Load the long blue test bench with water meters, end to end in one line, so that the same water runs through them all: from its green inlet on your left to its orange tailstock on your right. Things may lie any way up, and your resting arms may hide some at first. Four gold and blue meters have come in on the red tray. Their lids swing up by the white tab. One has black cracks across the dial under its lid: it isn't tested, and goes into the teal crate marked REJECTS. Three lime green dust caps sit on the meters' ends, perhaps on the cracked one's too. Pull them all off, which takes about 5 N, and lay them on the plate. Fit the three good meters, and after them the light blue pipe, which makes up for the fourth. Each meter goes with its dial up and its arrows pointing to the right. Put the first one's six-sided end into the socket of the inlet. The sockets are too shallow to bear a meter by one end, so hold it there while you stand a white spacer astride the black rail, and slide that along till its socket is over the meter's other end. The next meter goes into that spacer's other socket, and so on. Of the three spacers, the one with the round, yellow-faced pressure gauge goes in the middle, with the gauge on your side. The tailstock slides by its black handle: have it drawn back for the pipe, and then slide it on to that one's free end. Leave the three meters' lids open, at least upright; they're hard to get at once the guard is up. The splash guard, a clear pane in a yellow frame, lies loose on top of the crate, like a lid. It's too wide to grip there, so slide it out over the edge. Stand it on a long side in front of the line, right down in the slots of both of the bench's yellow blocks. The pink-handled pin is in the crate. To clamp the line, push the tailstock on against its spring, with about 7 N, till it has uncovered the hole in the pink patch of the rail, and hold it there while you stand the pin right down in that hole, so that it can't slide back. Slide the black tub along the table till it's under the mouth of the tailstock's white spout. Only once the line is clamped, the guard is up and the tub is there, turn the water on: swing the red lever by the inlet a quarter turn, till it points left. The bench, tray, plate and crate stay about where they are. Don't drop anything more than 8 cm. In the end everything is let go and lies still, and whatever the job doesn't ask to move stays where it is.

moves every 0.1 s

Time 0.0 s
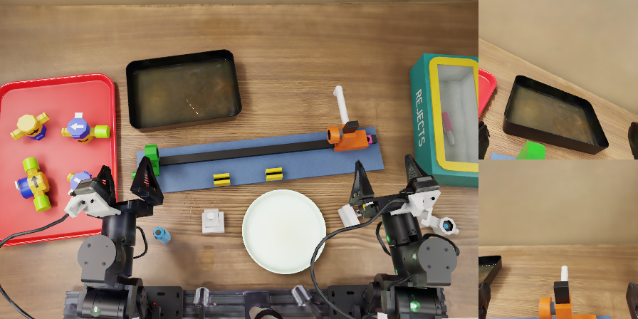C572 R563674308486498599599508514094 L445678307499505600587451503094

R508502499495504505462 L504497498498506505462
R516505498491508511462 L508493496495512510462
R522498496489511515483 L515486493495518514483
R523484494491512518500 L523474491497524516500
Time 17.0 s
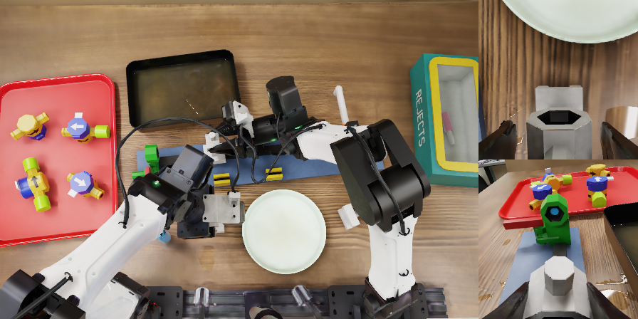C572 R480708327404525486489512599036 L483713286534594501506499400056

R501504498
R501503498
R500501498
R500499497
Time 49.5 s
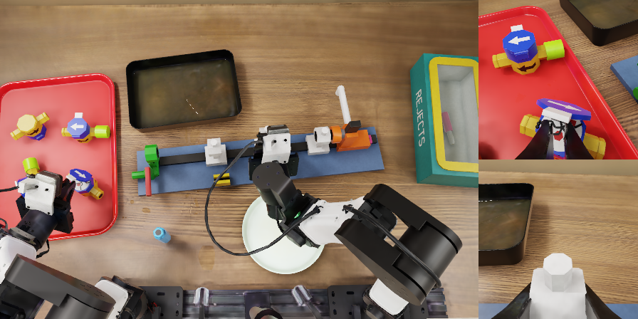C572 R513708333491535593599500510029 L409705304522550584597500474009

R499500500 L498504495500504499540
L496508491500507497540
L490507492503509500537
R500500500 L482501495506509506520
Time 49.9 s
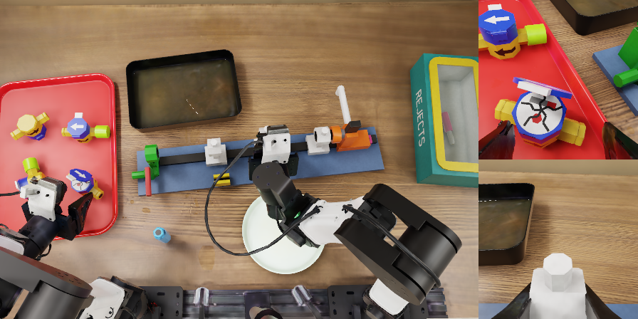C572 R512708333490535593599500510029 L412709301533551580594488469064

R500501499 L482498497507508507509
L484498499507506507500
R500502498 L484499500506509509500
R501502497 L484500499505512509500
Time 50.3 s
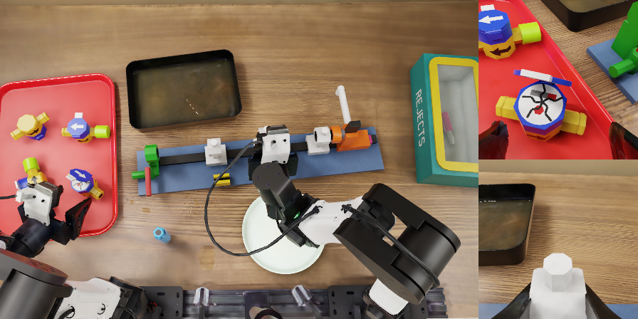C572 R512708333490535593599500511029 L411710299539549578591489461068

R501503496499501500490 L481502499505514511500
R502503496 L482504499505512512500
R503503496 L485504499504508511500
R505503498 L487503499503504508500
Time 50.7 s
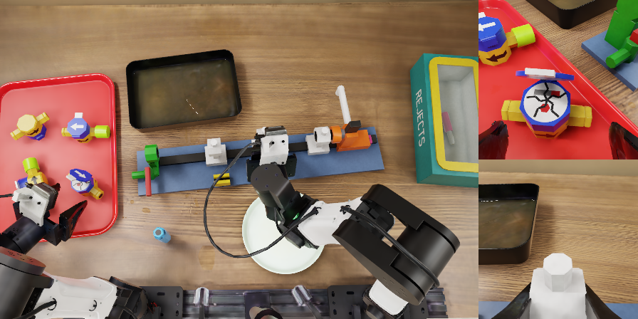C572 R511708333489535593599500512029 L409710299545549575587496451068

R505503498 L488502499502502506500
R505503498 L489502499501501504500
R505503498 L489502499
R505502498 L492502500
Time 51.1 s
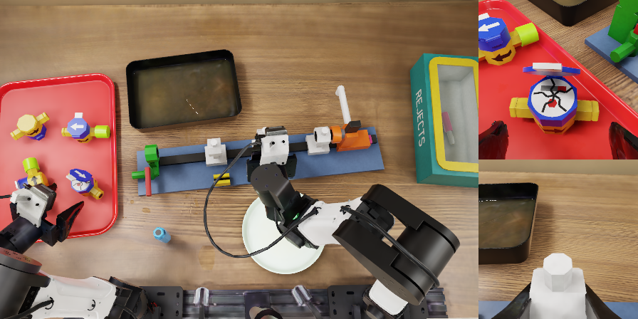C572 R511708332489535593599501511029 L407710299544550575586500449068

R504502498 L496501500
R504502498 L498501500
R503502498
R503502498
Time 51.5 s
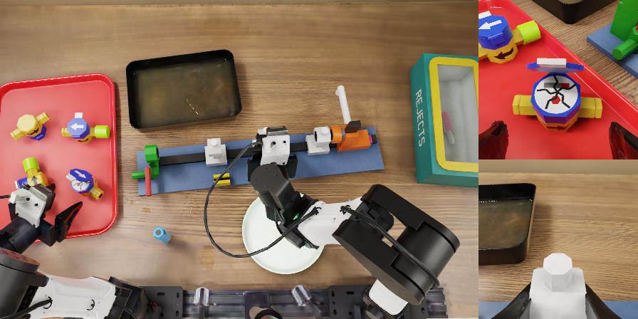C572 R512708332490535593600502510029 L406711299544550575586500449068

R502502498
R502502498
R502502498
R502502498
R502502498
R502502498
R502502498
R502502499
R501503495506500499490
R500505492513500500490
R498508494509500497490
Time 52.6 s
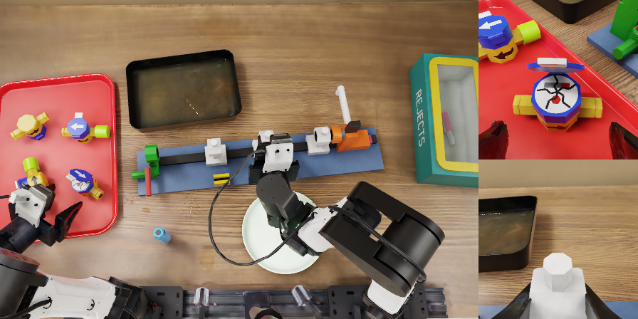C572 R512707331490525596599505509029 L406711299544550575586500449068

R498510498503500494490
R498508500500499495490
R499508500499499496490
R499508501499499497537
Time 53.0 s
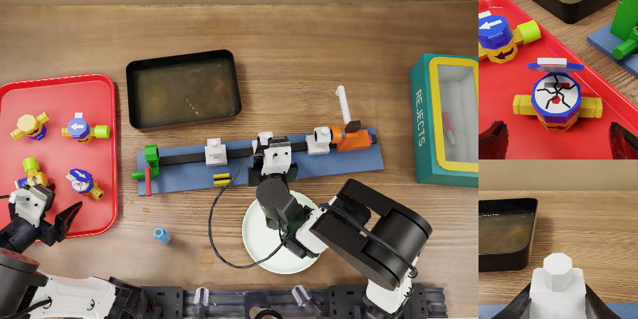C572 R512708330490524597600502510036 L406711299544550575586500449068

R499507501499499497537
R497504502500499499521
R496497503
R496496503
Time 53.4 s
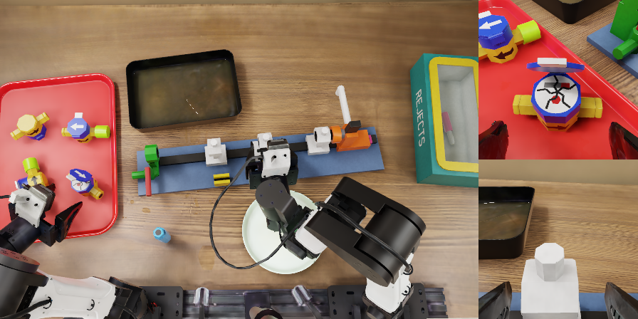C572 R513711330491526596600498510064 L406711299544550575586500449068

R496494503
R497488492 L500500499496493496490
R499482481 L501500498491487492490
R502472471500498502500 L504499498488484487495
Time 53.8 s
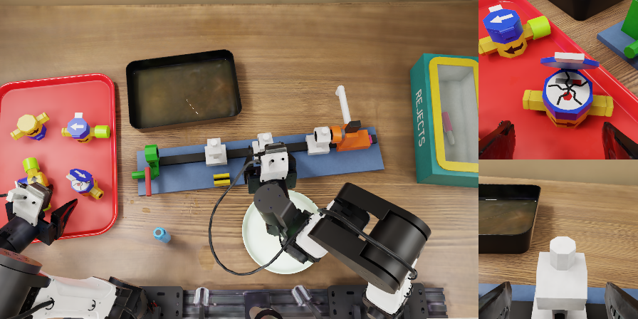C572 R512709326489527596599496513064 L404711299540552576589498455059

R506464469501498503500 L507498499486484485500
R507467477502499505500 L507499501488488486500
R508469481499493504500 L506500500487486486500
R511472482495486500500 L503500500487485486500
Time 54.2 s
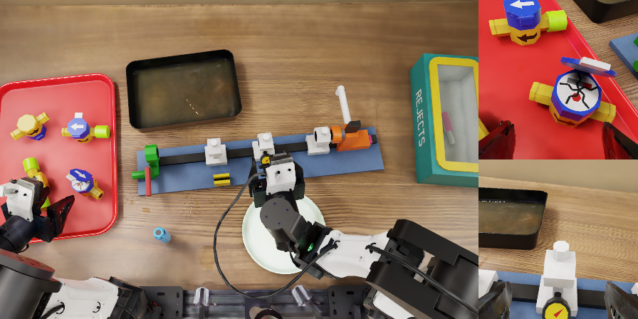C572 R514700317484530594598494519064 L402710300534556576594483470059

R504461484497482503500 L496496502487484488500
R494453487499480506500 L492493504489484489500
R490460488499480504500 L488491505491486493500
R491460484498478503500 L487490505490485492500
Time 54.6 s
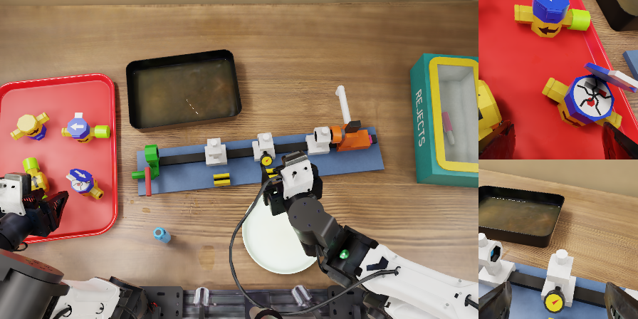C572 R516691313470534589594496533064 L399710300529560574595472486059

R493456480498475503500 L488490505489483491500
R494451476498473503500 L490492504487481489500
R492450473498471503500 L490492504487480488500
R490464471495471501500 L491493503486480487500
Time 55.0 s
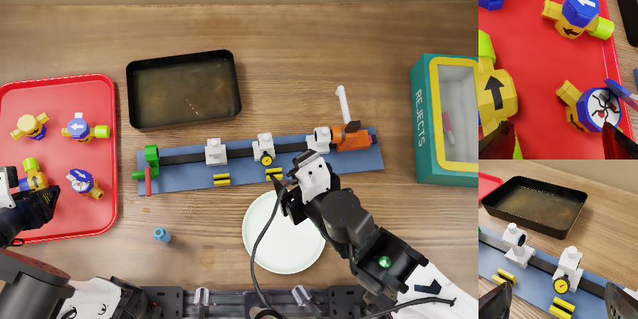C572 R519680305452543576584496555064 L395708301523567571591459509059

R490478469493471499500 L492494501486480487500
R489485477495478500500 L493497500485481486500
R488484486499485503500 L493501500484481486500
R490483493501491504500 L492501502484481486500
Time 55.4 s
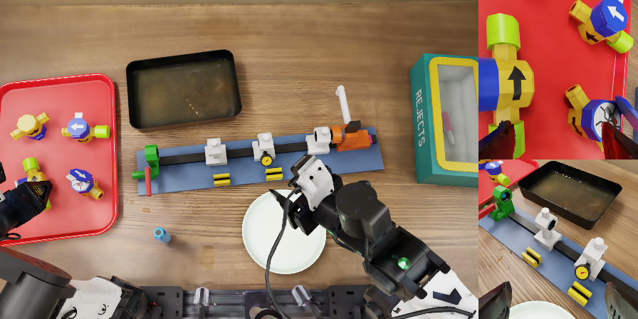C572 R517679299440550563572498570064 L391708302519574565581450532059

R495485497501495504500 L492502501484480485500
R497486498502497503500 L492502501483479485500
R498486499502498503500 L491501501483478486500
R499489500501499503500 L491500501483478487500
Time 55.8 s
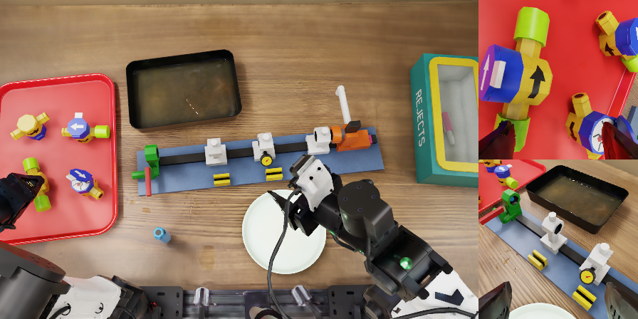C572 R516677299437548561569499572064 L388707302518580557564446555059

R500493500 L491500500484479487500
R500497500 L491501500484479487500
L491501500484479488500
L491501501484480488500
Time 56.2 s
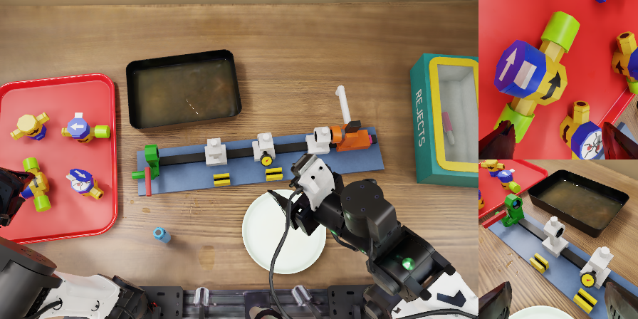C572 R516676299436547561569500572064 L385707302519585549542448574059

L491500500484480488500
L491500500483480488500
L491500500483480489500
L491500501484480489500
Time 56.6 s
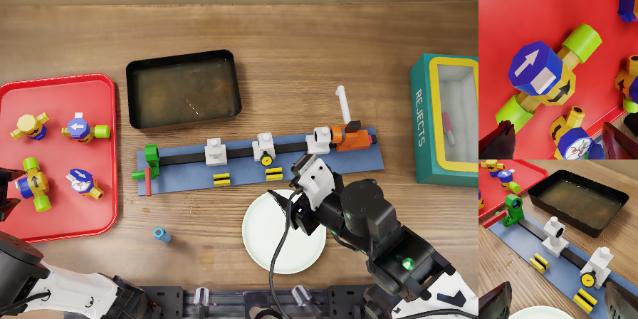C572 R516676299436547561569500572064 L381706303523589539519456588059

L491501500484480489500
L492501500483480489500
L492501500483480489500
L492500501483480489500
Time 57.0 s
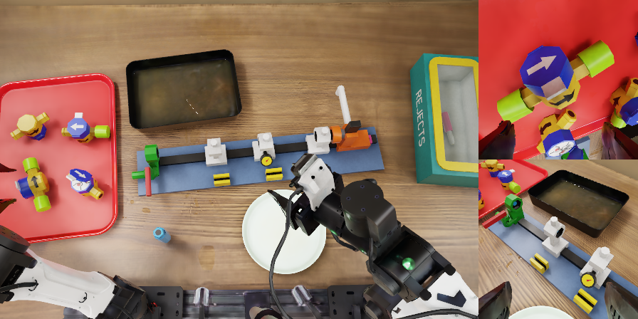C572 R516676299436547561569500572064 L378706303528591531495469595059

L491500501484481490500
L491500500484481490500
L492500499485482491500
L494501499487486493500
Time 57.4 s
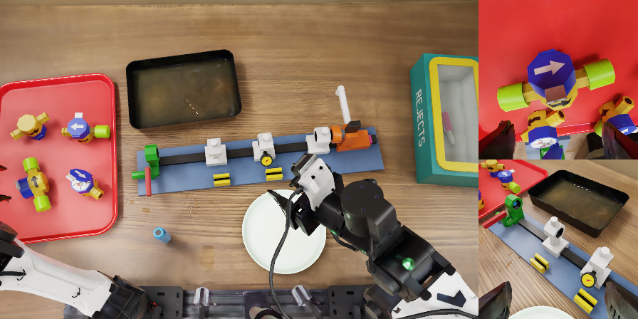C572 R516676299436547561569500572064 L375705303534591524474484595059

L494501497489488495500
L494501496490490495500
L494501495490490495500
L494502495490490495500
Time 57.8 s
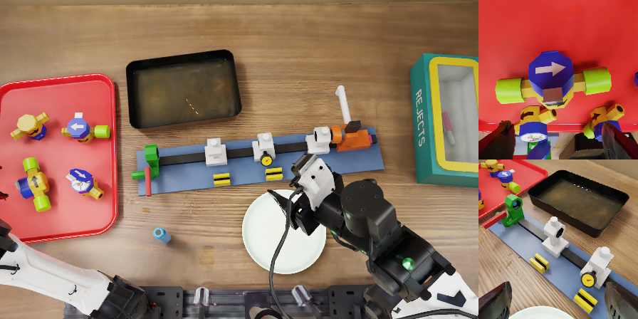C572 R516676299436547561569500572064 L373704304537590522465492593059

L496502494492493497500
L497502494494496498500
L499502495496498499500
L500502495496499500500
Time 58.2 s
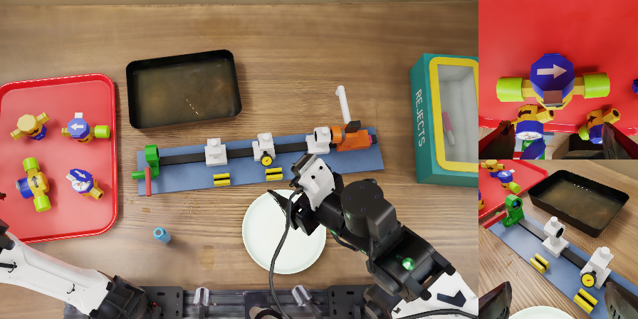C572 R516676299436547561569500572064 L372704304539590520459497591059

L501502495497499500500
L501503495497500500500
L501502496
L501502497
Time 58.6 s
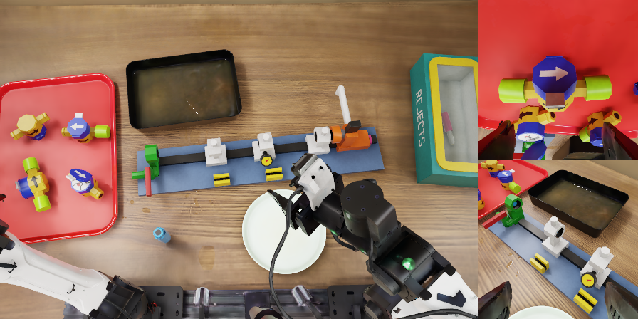C572 R516676299436547561569500572064 L372705303538590519459498591059

L501502498
L502501498
L502501499
L502501499
L502501499
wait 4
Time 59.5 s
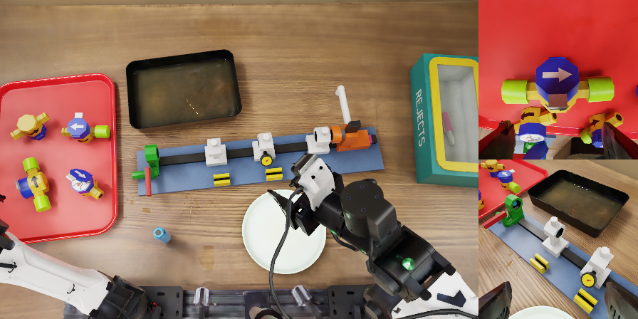C572 R516676299436547561569500572064 L372705303538591518459499591059

hold
hold
hold
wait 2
L505513501499500499500
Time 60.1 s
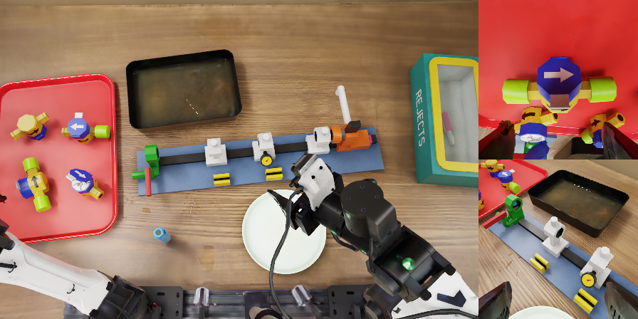C572 R516676299436547561569500572064 L373706302539590518459500591059

L510525501
L513530502499501498500
L512522503
L509517506
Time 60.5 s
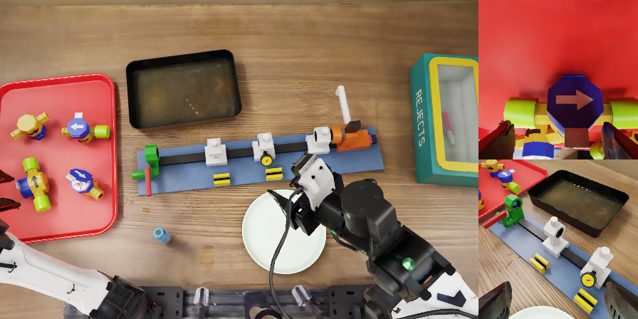C572 R516676299436547561569500572064 L376715301541590516459502591059

L508515508
L509513510501500499500
L508511509
L510511507
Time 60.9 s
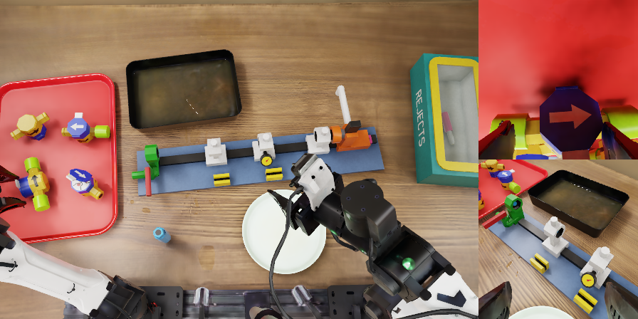C572 R516676299436547561569500572064 L376718303540590519458499591059

L510511506
L508511506499502500500
L503511507
L500510508499502503500
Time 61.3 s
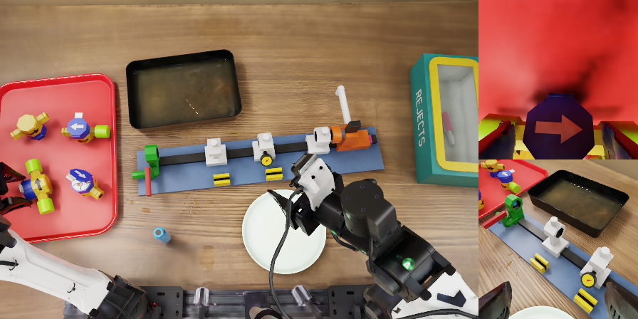C572 R516676299436547561569500572064 L378720303541589518459500591059

L500508507499501502500
L501506505
L502504504
L502504504
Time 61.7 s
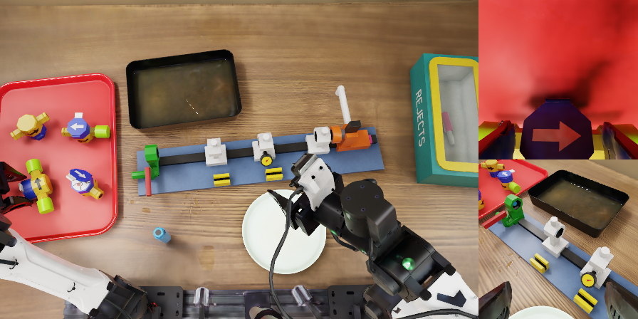C572 R516676299436547561569500572064 L378721304540590518459500591059

L501504504
L501503505
L501503504
L501502503
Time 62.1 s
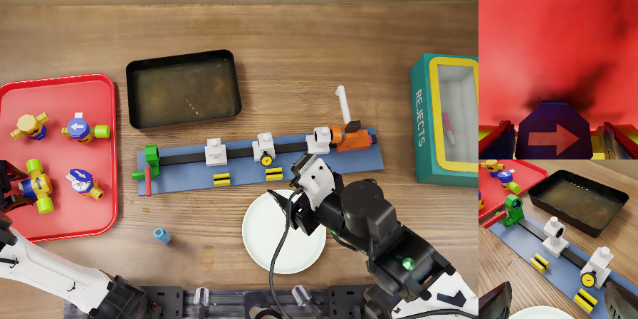C572 R516676299436547561569500572064 L379722304540590517459501591059

L500501501
hold
hold
L499499500500500501475
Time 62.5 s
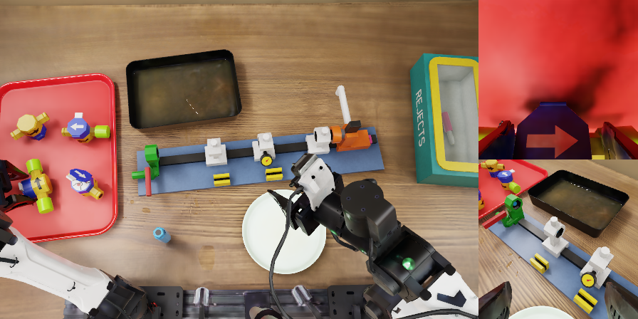C572 R516676299436547561569500572064 L379722305540590517459501591052

L499499500500500501475
L500499500500500500489
L500499501500500500490
L500499501500500500490
L500499501500500500490
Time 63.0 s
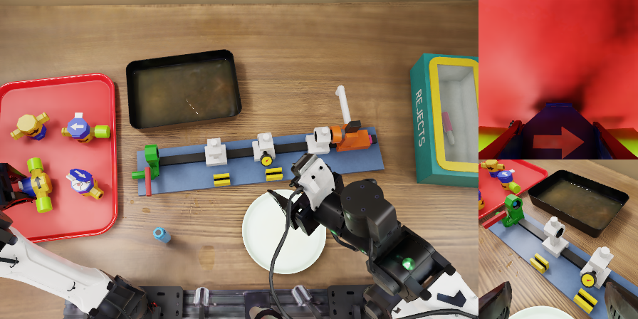C572 R516676299436547561569500572064 L379723305540590517459501591045

R485502500498501502486 L498484502501500502490
R470504499495503505486 L496470503502500503490
R460507499492506507492 L494456505504500505490
R471510501492508506500 L489453509506500508490
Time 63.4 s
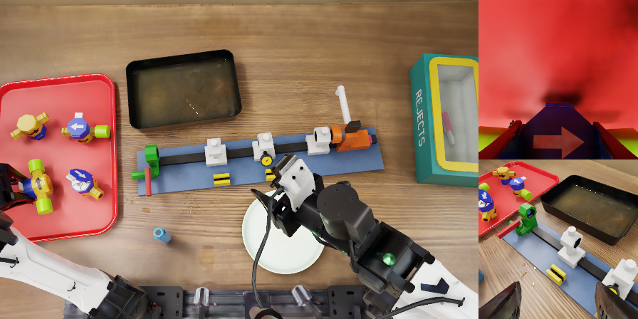C572 R506677298434546559568506573051 L380719303542590515460504591045

R474506503492510507500 L493446511507499508490
R471503503492510508500 L502443510507499505490
R465503501492509509500 L509441509507499503490
R474504501493508507500 L506449510508498503490
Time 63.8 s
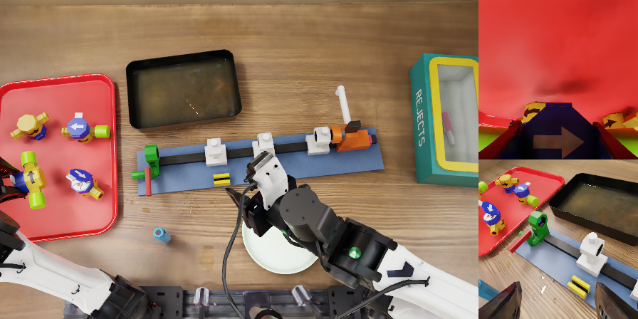C572 R495679298434546559572517567051 L382707304541590515460503592045

R474504500493508507500 L515457510508497501490
R468503501492508509500 L527464508507497498490
R461503499492508510500 L539467505507497494490
R474505499493507507500 L534474503506497494490
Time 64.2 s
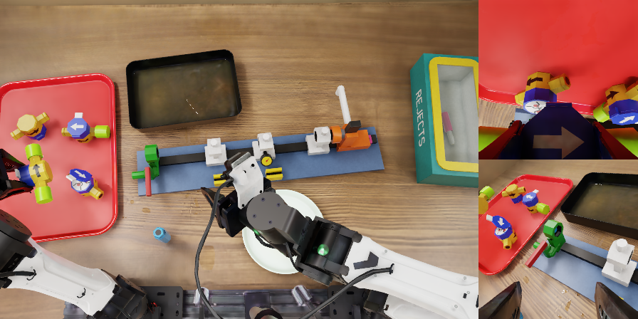C572 R484680298433545559574528562051 L390700305543589518459501591045

R473505499493508507500 L532475505506496494490
R467503500492508509500 L535474507506495494490
R460505499491508510500 L541471508507496493490
R460504499490508510500 L544470511509495494490
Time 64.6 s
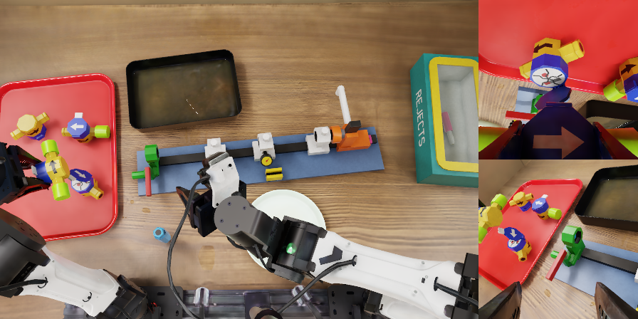C572 R472680298433544560574538555051 L401696306547586520458502591045

R459501500490508511500 L545472512510495494490
R464498500491507510500 L540475512510494495490
R479500500494505507500 L540477511509494493490
R491502499497504504500 L543479510508494492490
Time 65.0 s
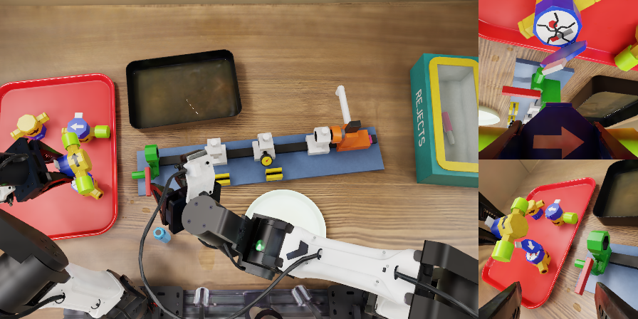C572 R462679299432543560573550547051 L413692308550583525455500589045

R497504498498503501500 L543480510508495492490
R497504498 L545481510508494491490
R497504497 L545482510508494491490
R498506497 L544483508507494490490
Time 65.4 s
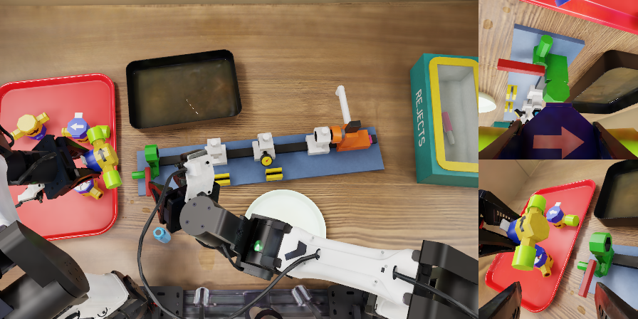C572 R462679299433542561573551545051 L425691310552580529454498589045

R499507497 L532484506505495491490
R500504499 L526486505504495491490
R501502500 L523489506504496492490
L524490505504496492490
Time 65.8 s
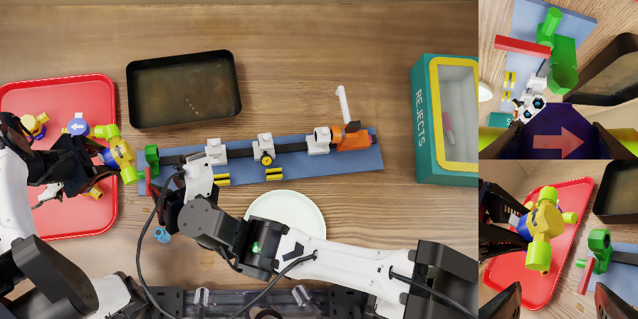C572 R461680298434543561574551545051 L435691311556577532451500587045

L522489505505497493490
L519489504504497493490
L517488503504498494490
L515488503504498494490
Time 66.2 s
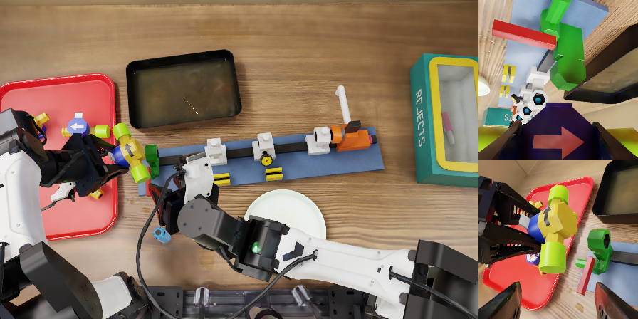C572 R461680298434543561574551544051 L439691312557575532449501586045

L514488503505498494490
L514488503505498494490
L514489502505499495490
L511488502505499495490
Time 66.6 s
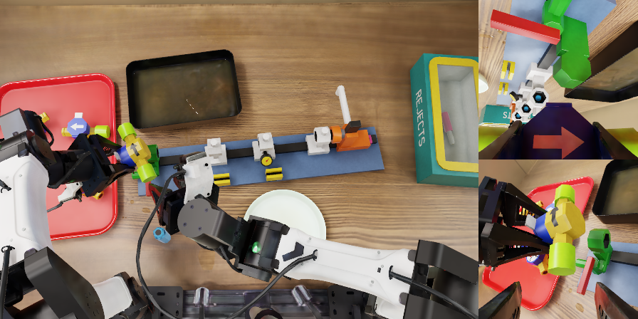C572 R461680298434543561574551544051 L442692312558574533448502586045

L508487502504499496490
L506487502505499496490
L506487502505500496490
L505487502505500497490
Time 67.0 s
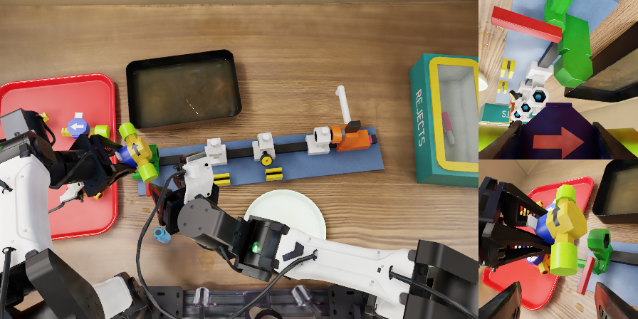C572 R461680298434543561574551544051 L442692312558574534448502585045

L505487502505500497490
L505489502504500497490
L503493501503500497490
L502496501
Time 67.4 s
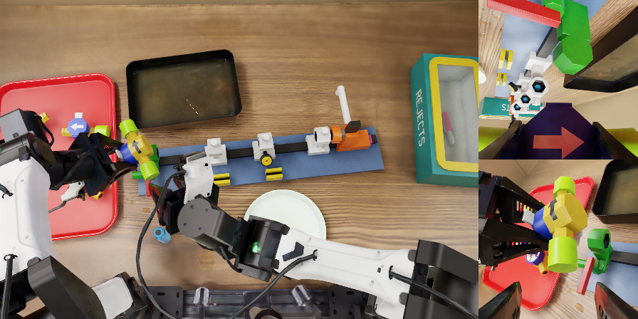C572 R461680298434543561574551544051 L444689313560571537448500585045

L501498500
hold
hold
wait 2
R496505510500502501500
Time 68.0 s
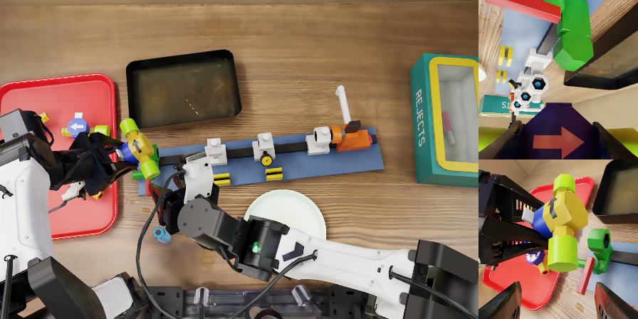C572 R461680298434543561574551544051 L444689313561570537448500585045

R494509518500504502500
R492511522500505502500
R494504518500504502500
R491498514500502503500
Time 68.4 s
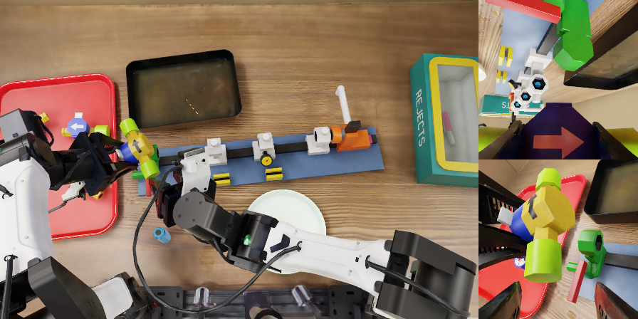C572 R460686303436544563576550542051 L444689313561570537448500585045

R488496512500501504500
R487498511499501504500
R489500509499500503500
R489499507499500504500
